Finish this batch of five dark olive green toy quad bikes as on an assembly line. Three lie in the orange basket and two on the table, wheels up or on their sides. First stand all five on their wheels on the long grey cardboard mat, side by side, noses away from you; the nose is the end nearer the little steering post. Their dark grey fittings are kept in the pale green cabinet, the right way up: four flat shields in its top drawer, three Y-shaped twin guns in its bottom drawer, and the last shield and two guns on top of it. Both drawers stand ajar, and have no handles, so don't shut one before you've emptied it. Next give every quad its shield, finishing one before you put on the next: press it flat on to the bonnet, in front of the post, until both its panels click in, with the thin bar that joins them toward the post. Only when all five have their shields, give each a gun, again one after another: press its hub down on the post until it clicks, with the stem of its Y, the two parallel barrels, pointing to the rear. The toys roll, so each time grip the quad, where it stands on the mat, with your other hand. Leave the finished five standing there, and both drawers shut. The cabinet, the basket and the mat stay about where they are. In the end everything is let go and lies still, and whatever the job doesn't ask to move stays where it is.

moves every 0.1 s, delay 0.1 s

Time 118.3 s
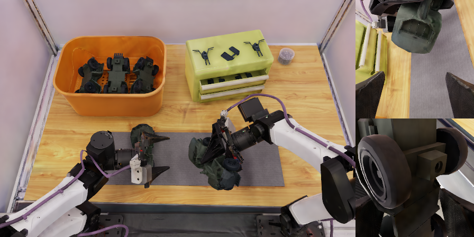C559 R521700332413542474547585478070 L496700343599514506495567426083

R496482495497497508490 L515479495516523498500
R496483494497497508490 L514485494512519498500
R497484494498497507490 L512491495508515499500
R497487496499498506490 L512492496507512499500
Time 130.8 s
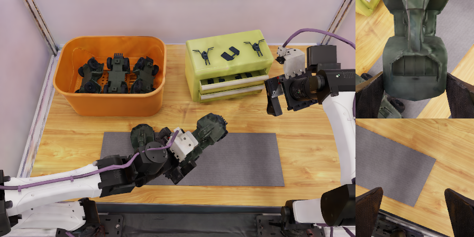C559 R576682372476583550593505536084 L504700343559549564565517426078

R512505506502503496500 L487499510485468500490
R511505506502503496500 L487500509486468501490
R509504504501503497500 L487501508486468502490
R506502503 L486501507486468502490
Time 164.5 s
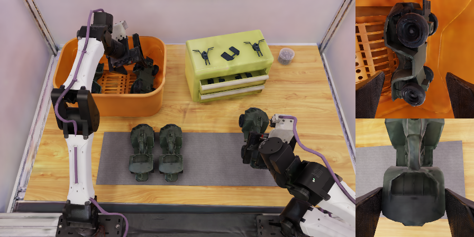C559 R562706349496555583599513497079 L463710430542582538590456497084

R518526493496506488490 L500499500
R516523494496505490490 L500495501
R515522494497504490490 L500495502
R514521494497504490490 L500495502
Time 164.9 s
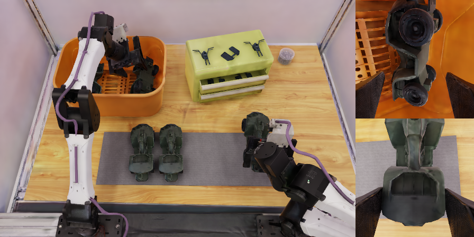C559 R564711348500557582600508495079 L463711430542583537590456498084

R513520495498504491490 L500495502
R512516496498504492490 L500496501
R513514497498505492490 L500497501
R512511497498504493490 L500498500
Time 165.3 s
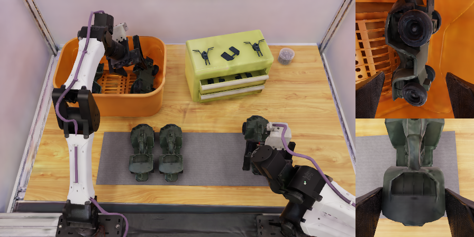C559 R564714347501557582600506495079 L463711430542583538590456498084

R511510497498504493490 L500498500
R511509497499504494490 L500498500
R511509497499503494490 L500498500
R511509497498503494490 L500498500
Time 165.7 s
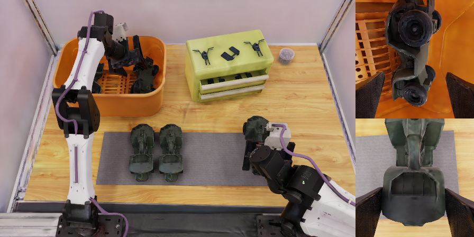C559 R565715347503557582600504493079 L463711430542583538590456498084

R509507497498502495490 L501498500
R507504498498502496490 L501498500
R506503498499501497490 L501498500
R504502498 L501498500
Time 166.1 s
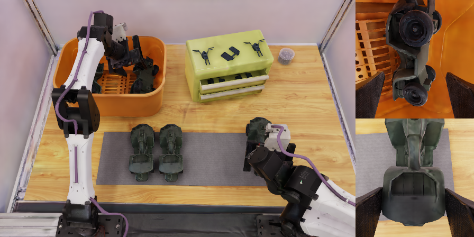C559 R566716347507558581600500491079 L463711430542583538590456498084

R502501498 L501498500
L501498500
hold
hold
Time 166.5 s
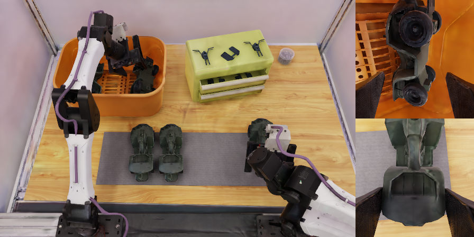C559 R567717346508558581600499491079 L463711430542583538590456498084

hold
hold
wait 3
R499508501 L503509499503498499500
R499516501 L505519497505497497500
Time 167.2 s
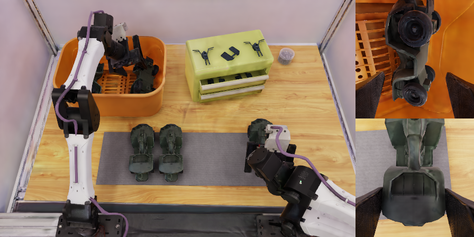C559 R567717346508559581600498491079 L463711431542582538589455497084

R499525502 L505517497505497497500
R496526504 L505501506507498497500
R494514506503500504490 L505488514508498498500
R492503507503500505490 L505488510506499498500
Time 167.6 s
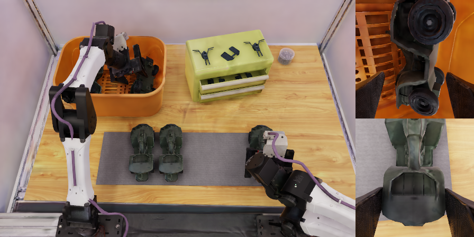C559 R569725346510558581599496490079 L463718428543581539589454498084

R493500504501499504490 L504490505503499499500
R494499503500498503490 L503491503
R494500502500498503490 L503491502
R494500502500499503490 L502492502
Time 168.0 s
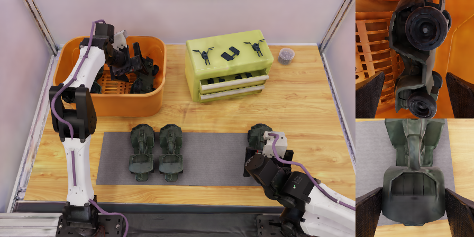C559 R568725346509558581599498490079 L463717429543581541589454498084

R494500502500498502490 L505503501502499499500
R496500501 L510515501503499499500
R497500500499499501514 L515528500
R499501500499499500507 L520540498
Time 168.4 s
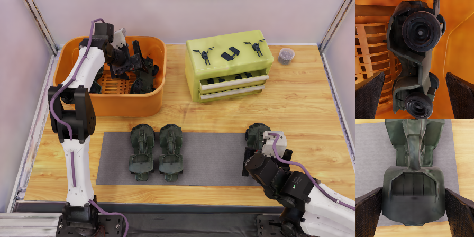C559 R567725347507558581600500491079 L465717430544578545588452498084

R500501500499500500506 L516534500
L509526501
R501491498 L501520501
R501480498 L498521499497499502500
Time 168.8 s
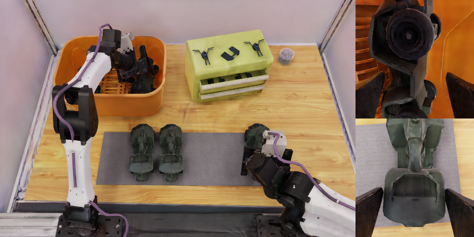C559 R566725347507558582600501491084 L469720431545576546587451495084

R502466500499498498500 L497522496496499503500
R502457501499497497500 L497523495495499503500
R506454503498494493500 L497522495495499503500
R510456504495491489500 L498518497496499502500
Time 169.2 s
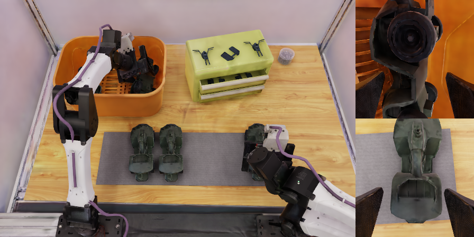C559 R566714349505557582600501493084 L469721430544577546587452496084

R510462503495490489500 L499516498497500502500
R509462503495486486500 L499514498497500501460
R506462501494483483500 L500512498497500501460
R504467501495483484500 L501508498498500500460
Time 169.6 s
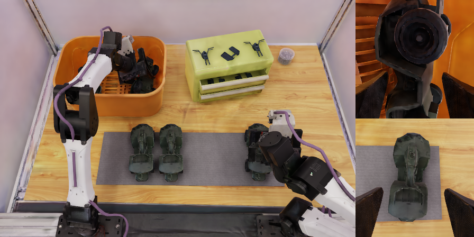C559 R568702351504558582600491501084 L468724430543578545588453498052

R503464500496482483500 L501504499499500500460
R502464497497480481500 L501504499499500500460
R499462493499478479500 L501504498499501500460
R497462492501478478500 L501504498
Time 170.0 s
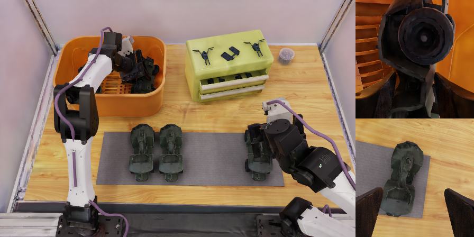C559 R569690353500558582596476517084 L468724430543578545588453498052

R495468488502478478500 L501492499500500500490
R494471486503479477500 L501480499502499500490
R495473485506481476500 L500466499502497499490
R496474485507482476500 L499453499503496498490
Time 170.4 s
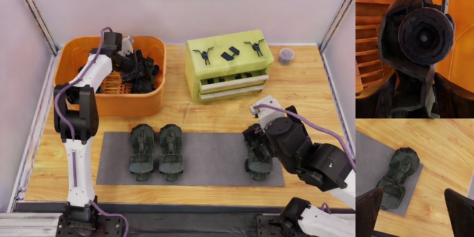C559 R564682349490556582583459538084 L468724430543578545588453498052

R498478486508485478500 L497439498503493495490
R501480487509488480500 L496425500504491491490
R506485492507494485500 L497427503507492492490
R506486494507496488500 L496420504509492491490
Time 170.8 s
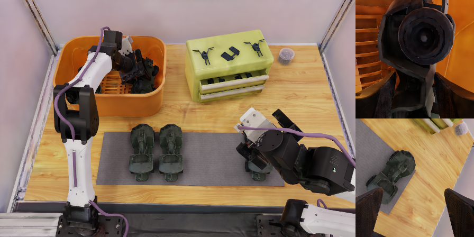C559 R560678345484553583567444549084 L469722428542580542587452505052

R509487498505500492500 L498427503510495492490
R504486495506497491500 L497418501509492490490
R504488496505498493500 L497425501509494491490
R500487493506495491500 L498416499508492489490
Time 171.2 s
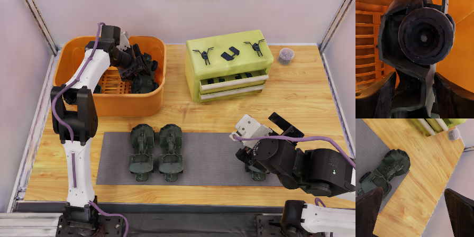C559 R559677343483552584559437551084 L469715428542580544585448512052

R504489496505498493500 L498423499509494490490
R501487493506495491500 L499415497508492488490
R504488496506498493500 L498424496508494490490
R501487493507496491500 L503417491506492488490
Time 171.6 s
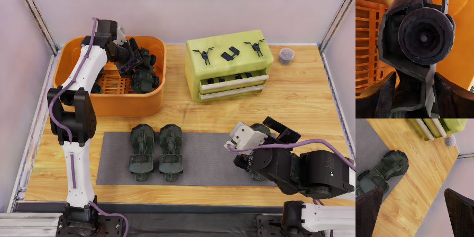C559 R558676342482551584552432552084 L469708428542578546582445518052

R504489496506498494500 L502426491507494490490
R501488494507496492500 L506419486505493489490
R504489497506499495500 L505426488507495491490
R502488495507497493500 L509420485505493489490
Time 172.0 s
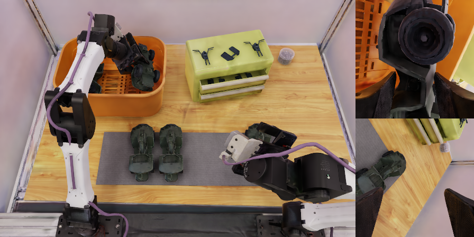C559 R555676339479549584541426553084 L469700427543578546577442527052

R504489497506499496500 L505430487506495491490
R501488494507497494500 L512427479503494490490
R498488493508495492500 L519425472502493490490
R500488495507497493500 L518430474503495491490
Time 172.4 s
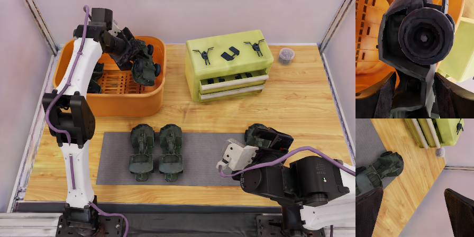C559 R553675337477548585532422553084 L471693425543578545572440535052

R499489495508496492500 L520427470502494491490
R499489494508496492500 L520429468501493492490
R495489491509493490500 L523432463498492492490
R499488494508496493500 L517440467500494494490
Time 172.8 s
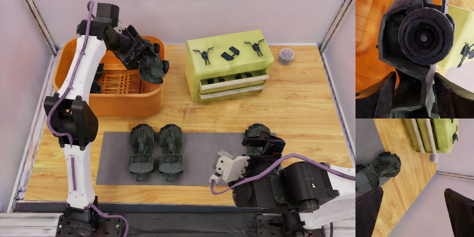C559 R550676334475548584518417552084 L479685419545579542567439542052

R499488495509496493500 L518441464498494494490
R499488496509495492500 L518445462497493495490
R495489493510493490500 L522447458496492495490
R492490492511492489500 L526456454493493495490
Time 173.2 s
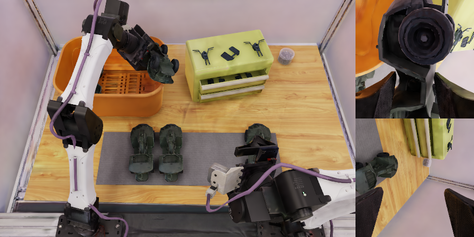C559 R547677332473547584506414550084 L487679412545581538564441550052

R496489496510495491500 L518461462495495495490
R496489497510495491500 L515460463496495495490
R496490497510494490500 L514461463497494495490
R492491494511492488500 L519465458495494496490
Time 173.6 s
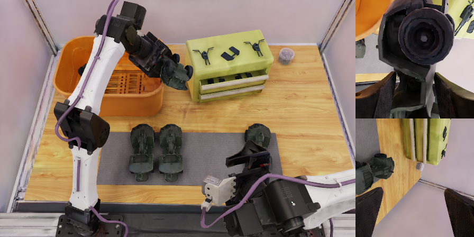C559 R544678329472546584495411546084 L495679403545585529562448558052

R495491496510493490500 L515464463498496496490
R495492497510494488500 L516467459497497496490
R494492497510493487500 L514472460495496496490
R491494496511492484500 L516476455493496497490
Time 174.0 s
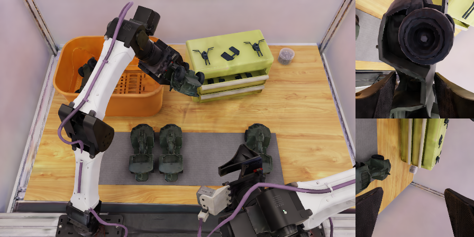C559 R540679327470545584483411542084 L503678393544587522562453563052

R493493497510493488500 L510474464496496496490
R493494498510493488500 L512477462496497496490
R491495497510493487500 L511480462495497496490
R488497496511492485500 L516482458494497496490
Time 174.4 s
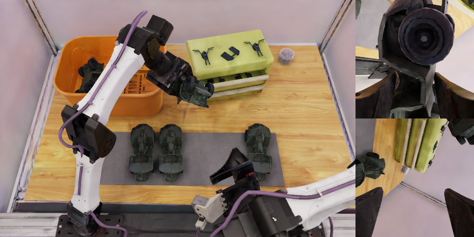C559 R537680325471545584469412536084 L509682383542590512562462569052

R490497497510493488500 L513477468498498495490
R490497498510494488500 L514480468498498494490
R491498498510494487500 L512482468498498493490
R488500498511493484500 L513487462496498493490
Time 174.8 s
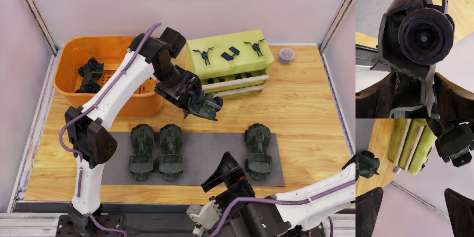C559 R534682324472545585457415531084 L515687374540592504562470572052

R491499498510494487500 L511480470498498493490
R491499499509494487500 L513481470498499492490
R491500500509495486500 L512485471498499491490
R489502501510495483500 L511494465495499492490
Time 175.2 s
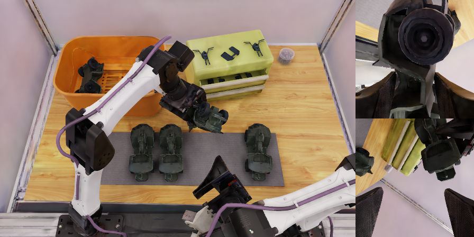C559 R530684323473545585445420525084 L518692365538592498563476574052

R492500501509496486500 L509487471497500491490
R493500503509497486500 L511486472498500490490
R494499504509497487500 L509487475498499490490
R493500505509498486500 L507490472497499491490
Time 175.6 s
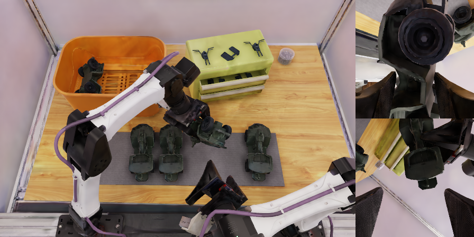C559 R527687323476545586434428519084 L520700357537592491563482575052

R493499506508498487500 L509488473497500491490
R492500508509499484500 L508480483499500490490
R492500509509499483500 L506473491501499490490
R491500509509500483500 L504468496502499490490
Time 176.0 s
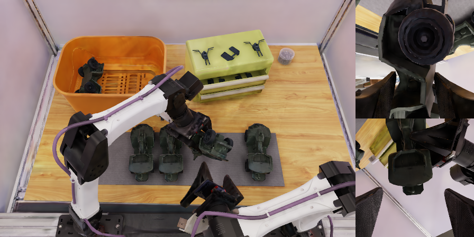C559 R524691324482544588423438516084 L522705351537592486564485576052

R493495506508499488500 L502467496502499491490
R495490507507499492500 L500468495502499492490
R497486508507498493500 L500469494502499492490
R497486511507499493500 L500471495502500493490
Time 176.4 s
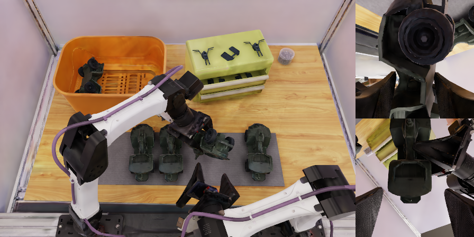C559 R523693326487544589417446515084 L523702351540591488563483576052

R497486512507499493500 L499479496501500495490
R497487512507499492500 L499490498
R497487510507498493500
R497487506507498495500 L500502501
